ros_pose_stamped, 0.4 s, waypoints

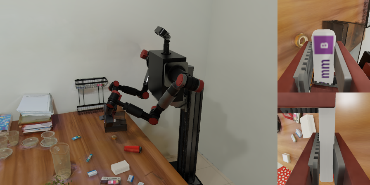R 433 -4 201, 24 68 -69, 0 -71 -70, 9. L 472 2 208, 1 -71 -70, -2 -70 71, 17. Base. Head -6 51. Camera 661 1540 978, -25 -91 -34, -96 26 0
right_pose: {position: {x: 0.4331, y: -0.0040, z: 0.2012}, orientation: {x: -0.918, y: 0.047, z: -0.110, w: 0.378}}
right_gripper: {position: 0.0093}
left_pose: {position: {x: 0.4718, y: 0.0018, z: 0.2075}, orientation: {x: 0.923, y: -0.007, z: 0.006, w: 0.385}}
left_gripper: {position: 0.0172}
base: {forward: 0.0000, left: 0.0000, turn_left: 0.000}
head: {pan: -0.104, tilt: 0.891}

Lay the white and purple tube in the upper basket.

right_pose: {position: {x: 0.4330, y: -0.0034, z: 0.2011}, orientation: {x: -0.918, y: 0.048, z: -0.111, w: 0.378}}
right_gripper: {position: 0.0000}
left_pose: {position: {x: 0.4718, y: 0.0018, z: 0.2075}, orientation: {x: 0.923, y: -0.006, z: 0.006, w: 0.384}}
left_gripper: {position: 0.0642}
head: {pan: -0.104, tilt: 0.888}
